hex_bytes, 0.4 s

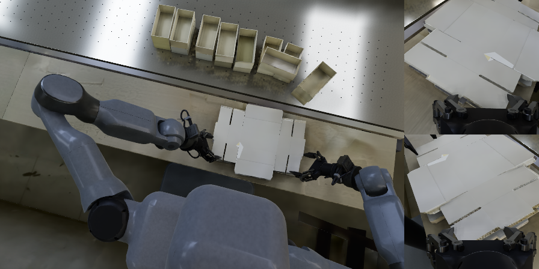R 379 1166 150, -53 80 28, 63 16 76, 89. L 60 1166 213, 60 80 2, 29 -19 -94, 89. Camera 1208, 0 97 22, 100 0 0

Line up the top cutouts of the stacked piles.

79883586E80F7FD7EF0007A77E68947F27F77FD000
